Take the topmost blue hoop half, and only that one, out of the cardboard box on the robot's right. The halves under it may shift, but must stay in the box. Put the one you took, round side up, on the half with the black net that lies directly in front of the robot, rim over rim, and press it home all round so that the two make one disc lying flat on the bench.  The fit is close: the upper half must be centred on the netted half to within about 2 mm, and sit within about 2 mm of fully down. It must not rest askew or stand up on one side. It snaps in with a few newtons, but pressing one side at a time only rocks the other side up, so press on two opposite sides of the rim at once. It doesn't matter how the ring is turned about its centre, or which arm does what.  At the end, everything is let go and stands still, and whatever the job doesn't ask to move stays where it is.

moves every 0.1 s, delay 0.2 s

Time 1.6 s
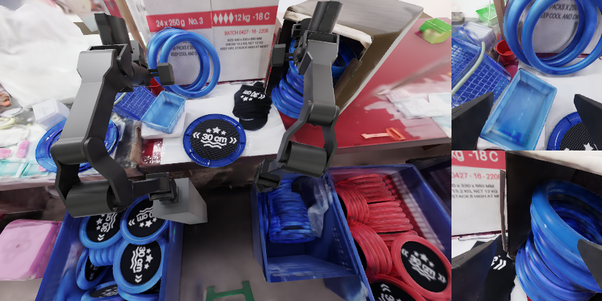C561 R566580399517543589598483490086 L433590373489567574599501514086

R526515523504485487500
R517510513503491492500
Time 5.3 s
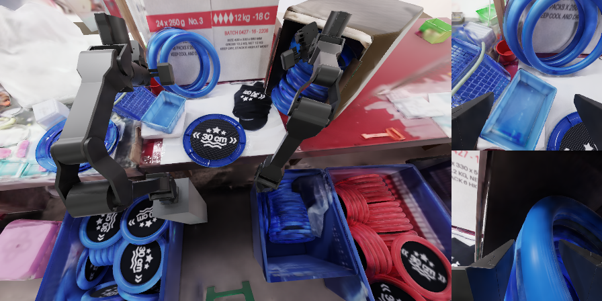C561 R577589422498539592591463518041 L433590373489567574599501514086

R501501500500500500488
R500501500500500500494
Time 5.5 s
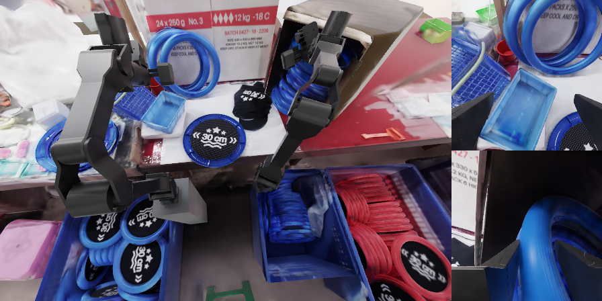C561 R577589422498539592591463518034 L433590373489567574599501514086

R500501500500500500488
R500500500500500500494
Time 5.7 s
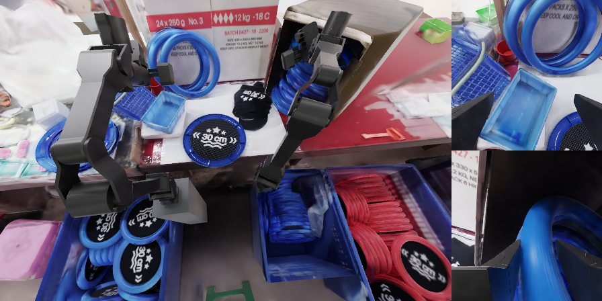C561 R577589422497539592591463518032 L433590373489567574599501514086

R500500500500500500494
R500500500500500500494
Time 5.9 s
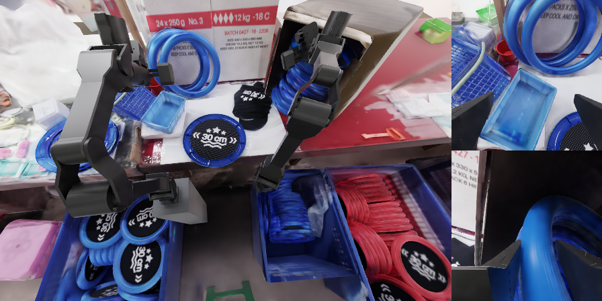C561 R577589422497539592591463518032 L433590373489567574599501514086

R500500500500500500504
hold
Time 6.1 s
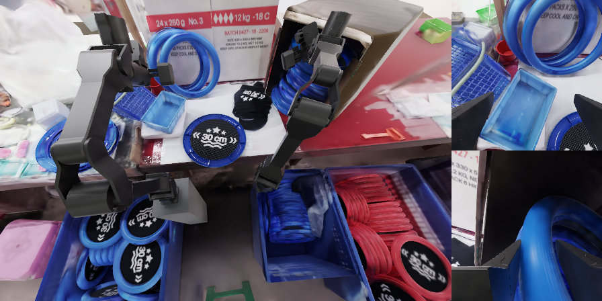C561 R577589422497539592591463518032 L433590373489567574599501514086

hold
R491497493
R474491476
R461488462
R467491466
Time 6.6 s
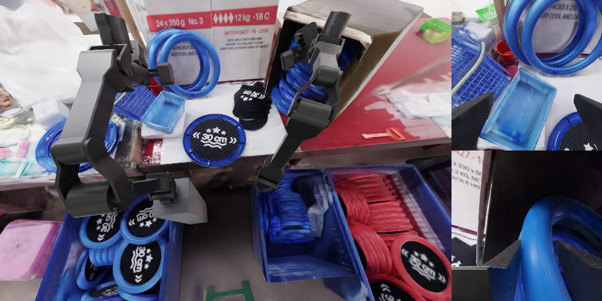C561 R574589419498539592591463518032 L433590373489567574599501514086

R484495484
R498498496
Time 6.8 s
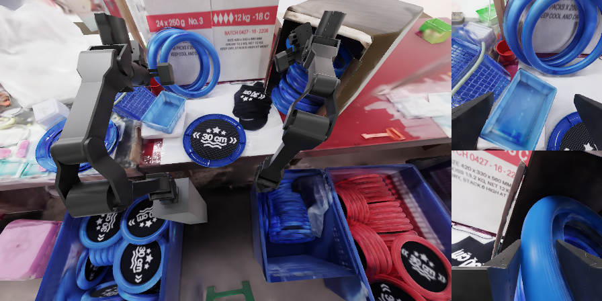C561 R566586412497539592591463519032 L433590373489567574599501514086

hold
hold
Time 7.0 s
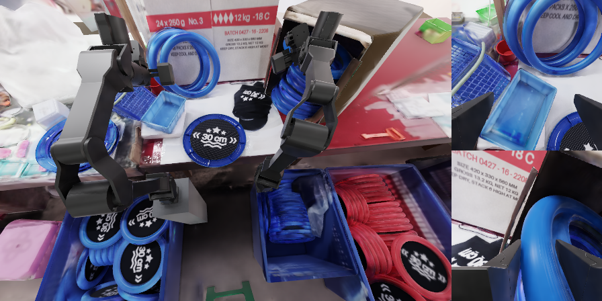C561 R564585410497539592591463518032 L433590373489567574599501514086

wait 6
R497499498
R490495490500499499500
R478492479500497498500
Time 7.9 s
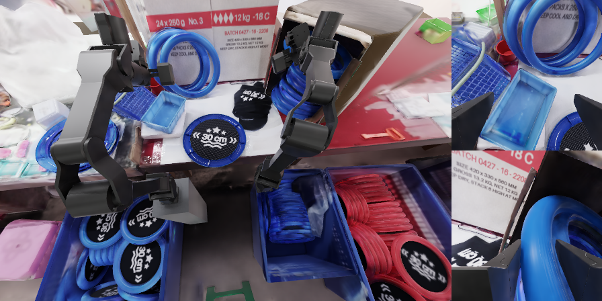C561 R564585409498539592591463518032 L433590373489567574599501514086

R469490468499496498500
R464489459499495498500
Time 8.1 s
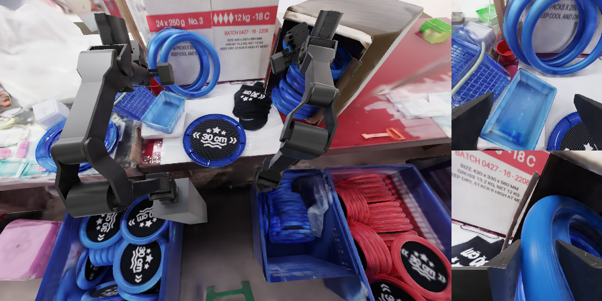C561 R561584407497539592591462519032 L433590373489567574599501514086

R461491451499495497500
R461496445499494496500
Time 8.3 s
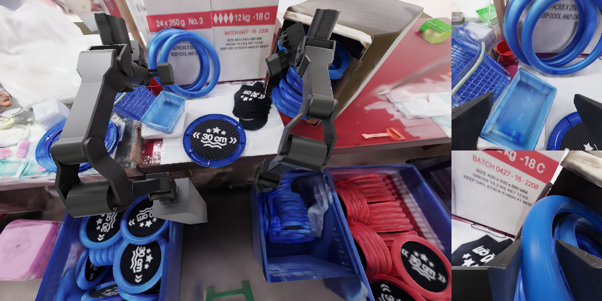C561 R555581400494539592589461522032 L433590373489567574599501514086

R464500441499494496500
R469505440499494497500
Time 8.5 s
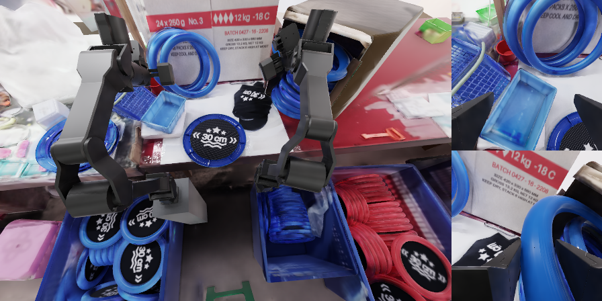C561 R547579390492539592587459526032 L433590373489567574599501514086

R474509442499494497500
R480513447499495496500
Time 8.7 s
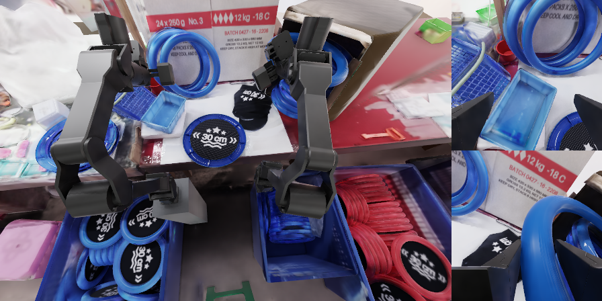C561 R539578378488540591585457530032 L433590373489567574599501514086

R485515454499495497500
R490515462500496498500
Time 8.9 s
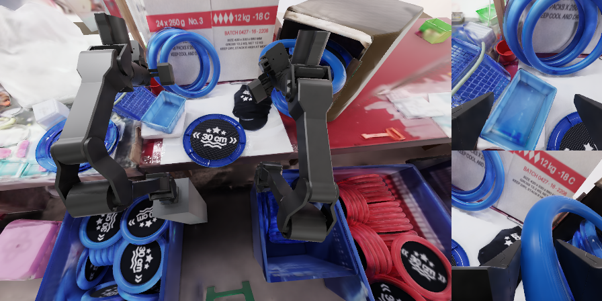C561 R534580366485541590583455534032 L433590373489567574599501514086

R493513472500497498500
R496508484
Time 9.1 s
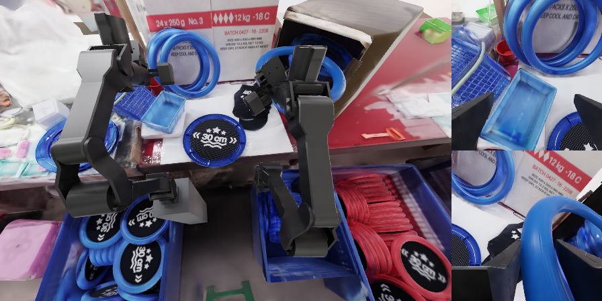C561 R532583358484541590581453536032 L433590373489567574599501514086

R499503493
R501501499
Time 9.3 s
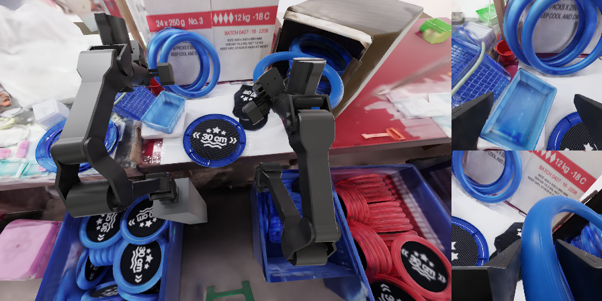C561 R530585352482541589579452538032 L433590373489567574599501514086

hold
hold
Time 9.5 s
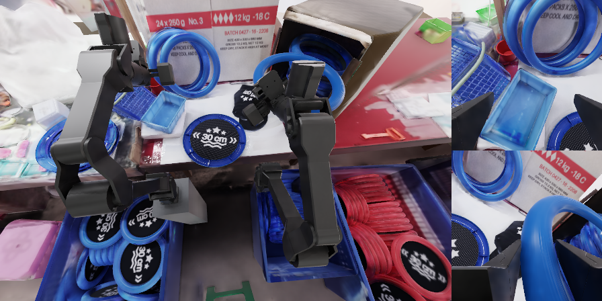C561 R530585351483541590579452537032 L433590373489567574599501514086

hold
hold
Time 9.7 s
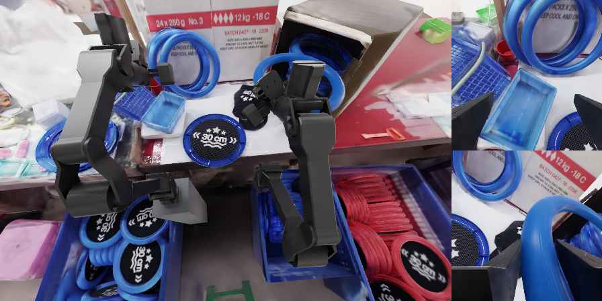C561 R530585351483541590579452537032 L433590373489567574599501514086

R497503502500498500500
R491507506500496500500
R482515512499492500500
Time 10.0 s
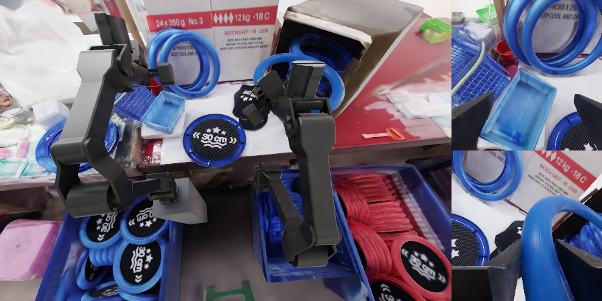C561 R530585352483541589579452538032 L433590373489567574599501514086

R471522515499488499500
R462529516499486499500
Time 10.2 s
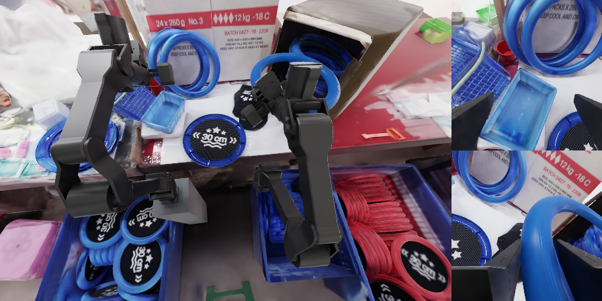C561 R528587353479540589577451541032 L433590373489567574599501514086

R452536512499483499500
R446542506499482499500
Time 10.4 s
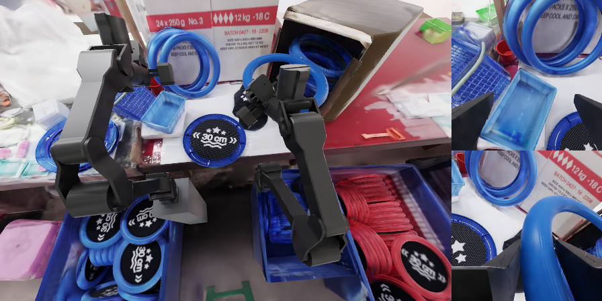C561 R522591356471541587573451548032 L433590373489567574599501514086

R443545496499480499500
R444547487499480499500
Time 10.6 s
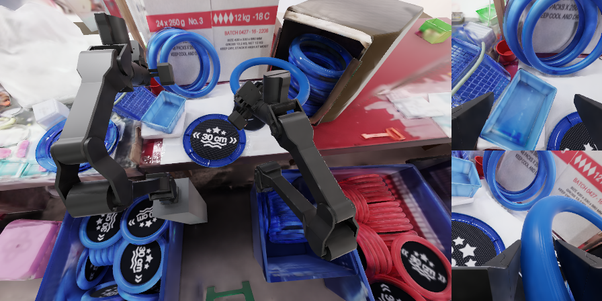C561 R512599358461542582566451556032 L433590373489567574599501514086

R448544479500481499500
R454542472500482499500
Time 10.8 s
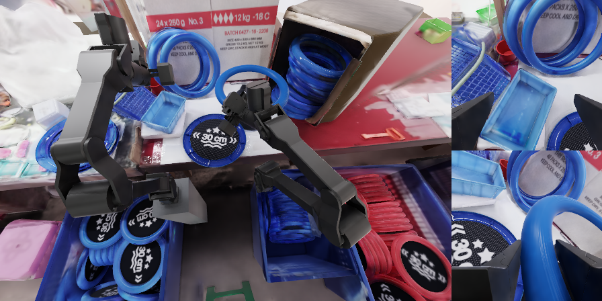C561 R500608357450543575557451566032 L433590373489567574599501514086

R463538470500484499500
R472532471500487499500
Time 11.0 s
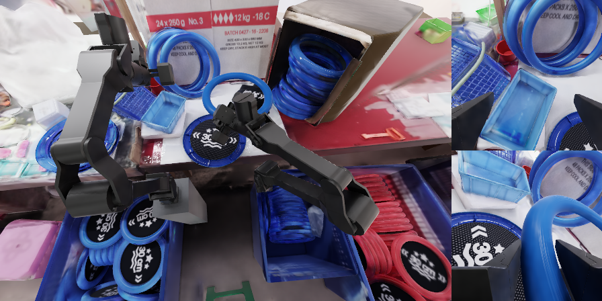C561 R490617352441544568547451573032 L433590373489567574599501514086

R482524477500491499500
R490514485500494500500
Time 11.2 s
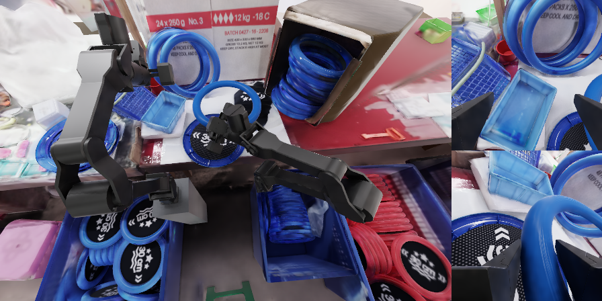C561 R483624346434544561539450578032 L433590373489567574599501514086

R497506494
R499502499
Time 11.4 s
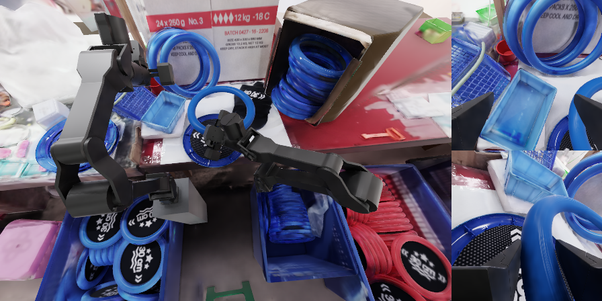C561 R480628342431544557534450580032 L433590373489567574599501514086

hold
hold
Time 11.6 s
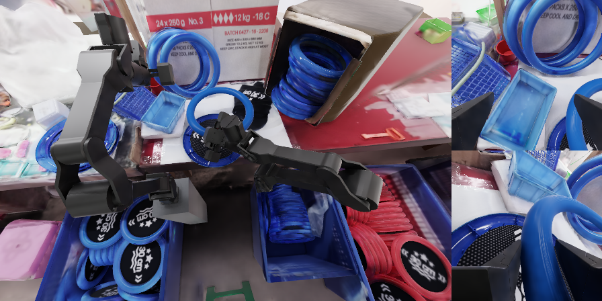C561 R480629341430544557533450580032 L433590373489567574599501514086

hold
hold
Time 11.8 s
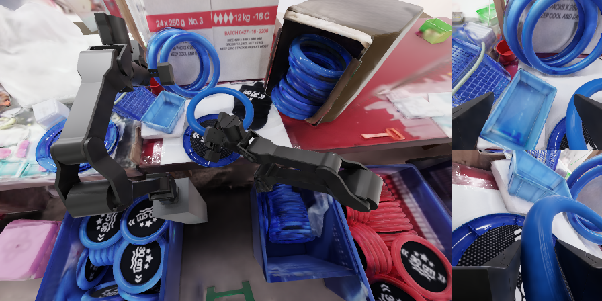C561 R479629341430544557533450580032 L433590373489567574599501514086

L502503501498501500500
L507510505492502499500
L515520508485504497500
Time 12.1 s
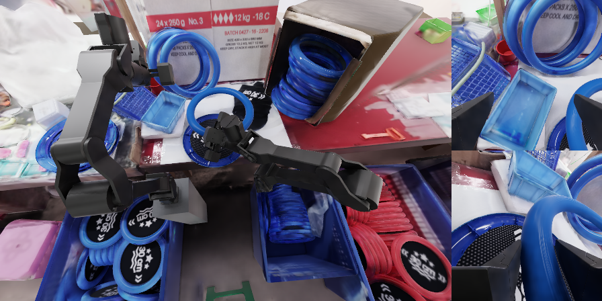C561 R480629341430544557533450580032 L434590374489567574599501514086

L522530510478506496500
L527536509473507497500
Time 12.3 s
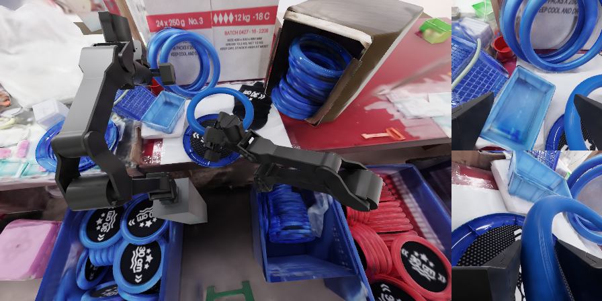C561 R479629341430544557533450580032 L435592375491572569599501512086

L530540506470507498500
L533540502469508499500
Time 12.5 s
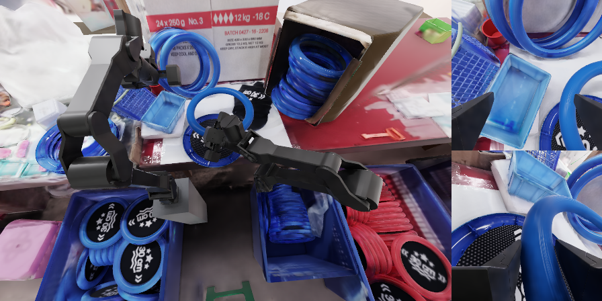C561 R479629341430544557533450580032 L440599376495582557600500508086

L532539497469507500500
L529534494472507501500
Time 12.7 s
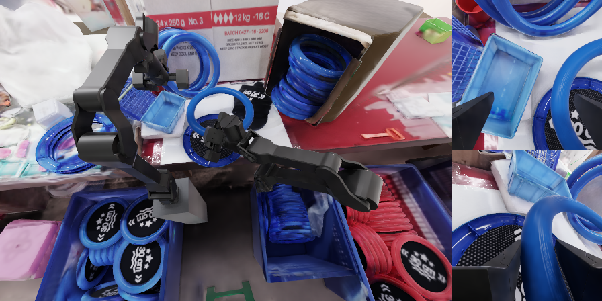C561 R479629341430544557533450580032 L446607377499592538600500503086

L525529492475506502500
L519522492481505502500
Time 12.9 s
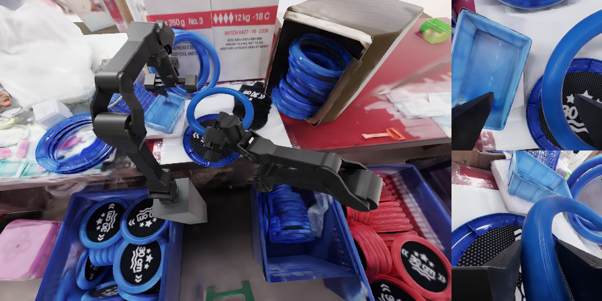C561 R479629341430544557533450580032 L453615376500598518600501498086

L512513494488502501500
L505504498496500500500
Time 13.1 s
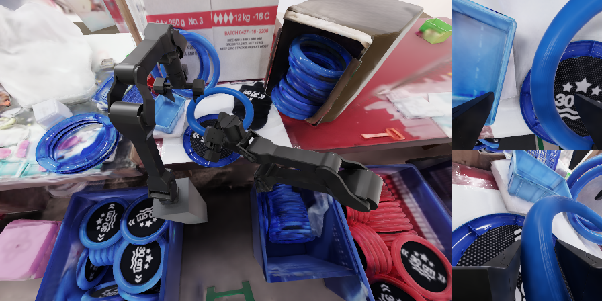C561 R479629341430544557533450580032 L457620374499600501600501493086

hold
hold
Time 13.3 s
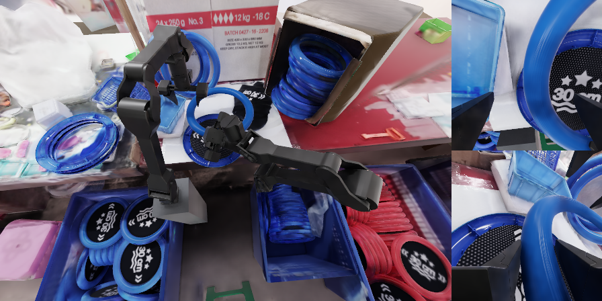C561 R479629341430544557533450580032 L459622373498600494600502492086

hold
hold
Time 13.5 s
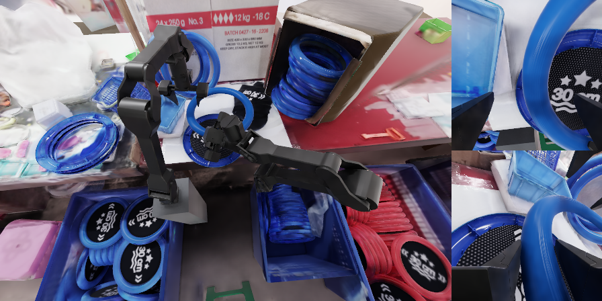C561 R479629341430544557533450580032 L459622373498600494600501492086

L500504501500500500472
L500507502500500501472
L501509502500501501485
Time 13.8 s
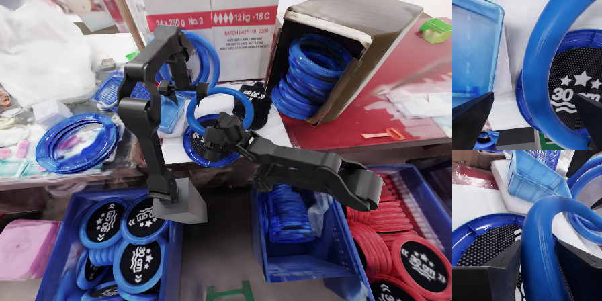C561 R479629341430544557533450580032 L459622373498600494600501492080

L501508502500500500506
L501507502
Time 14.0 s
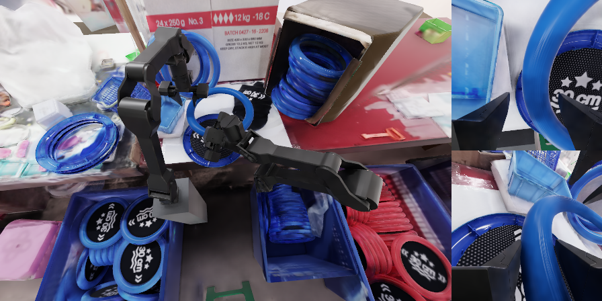C561 R479629341430544557533450580032 L459624373498600495600502492055

L501507502
L500505501
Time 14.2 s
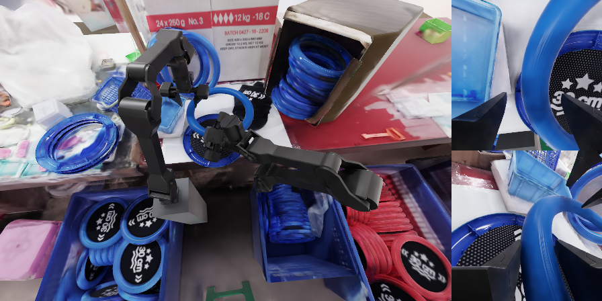C561 R479629341430544557533450580032 L460625373498600495600502492057

L500505501500500501500
L501504501
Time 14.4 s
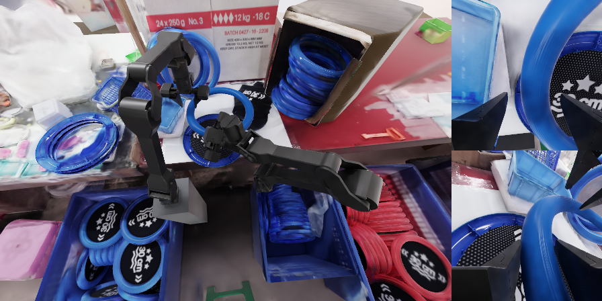C561 R479629341430544557533450580032 L460626374498600495600502492056

L501505501
L501505501
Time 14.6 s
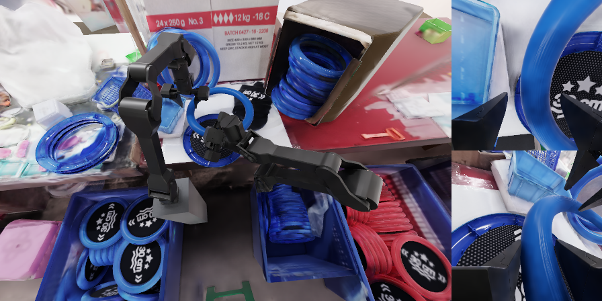C561 R479629341430544557533450580032 L460627374498600495600502492056

L500505502
L500504502
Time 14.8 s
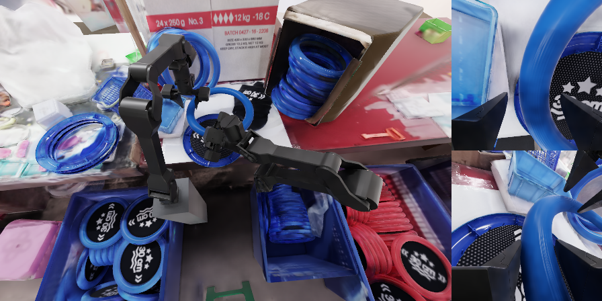C561 R479629341430544557533450580032 L460628374498600495600502492056

L500504501501500500500
L501505501
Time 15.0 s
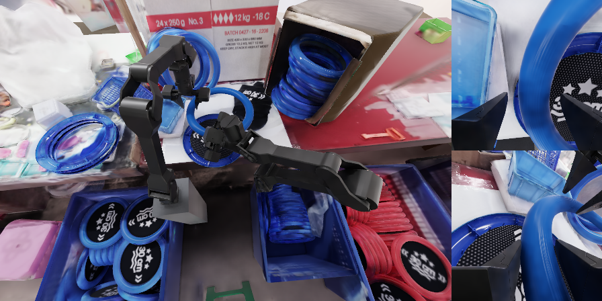C561 R479629341430544557533450580032 L460629374498600495600502492056

L500505501
L501504501
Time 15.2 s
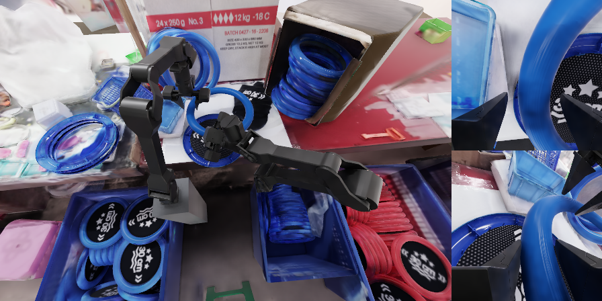C561 R479629341430544557533450580032 L460630375498600495600502492056

L501504501
L500503501500500501460
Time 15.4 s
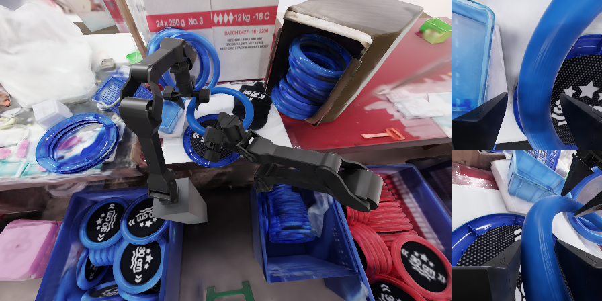C561 R479629341430544557533450580032 L460631375498600496600502492056

L500501500500500501460
L500501500500500500460
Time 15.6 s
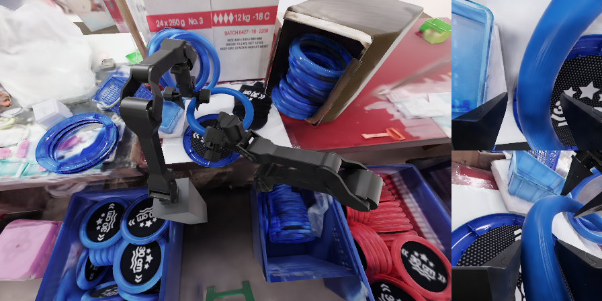C561 R479629341430544557533450580032 L460631375498600496600502492049

L499501500500500500466
L500501500500500500466
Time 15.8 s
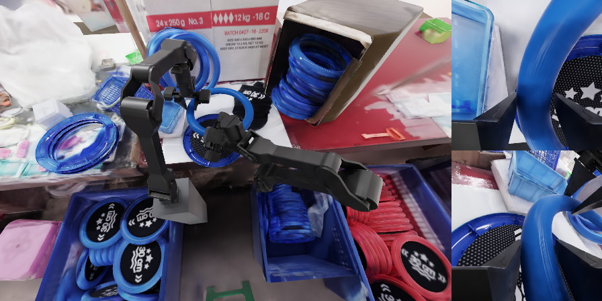C561 R480629341430544557533450580032 L460631375497600496600503492035

L500500500500500500466
hold
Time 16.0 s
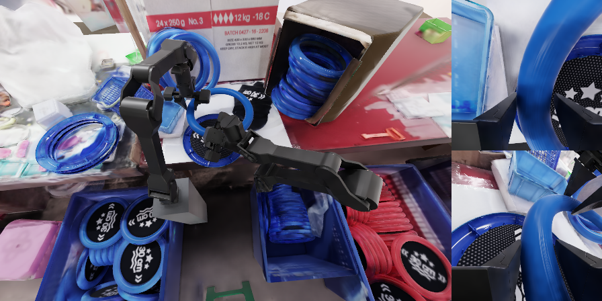C561 R480630341430544557533450580032 L460631375497600496600503492035

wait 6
R500500500500500500538
R500500500500500499538
